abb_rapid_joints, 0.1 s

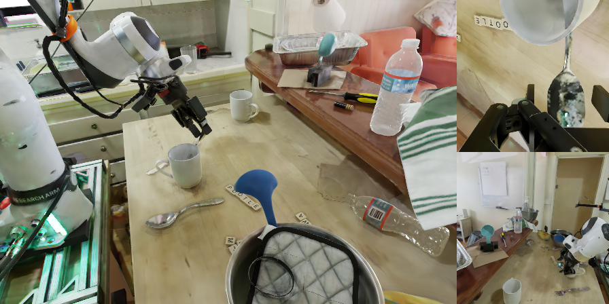R joints 21 -13 -2 -163 -71 146 58, 389 66 104, 41 -40 -82, -29 80 -53, 66. Camera 254 -590 496, 25 78 -57, 94 -33 -5
MoveAbsJ [21.2,-12.9,-1.6,-162.6,-71.4,146.4,58.0], vmax, fine, tool0;
g_MoveTo 65.6;

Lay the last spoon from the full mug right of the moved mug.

MoveAbsJ [21.2,-12.2,-1.5,-162.3,-72.0,146.5,58.8], vmax, fine, tool0;
g_MoveTo 61.7;
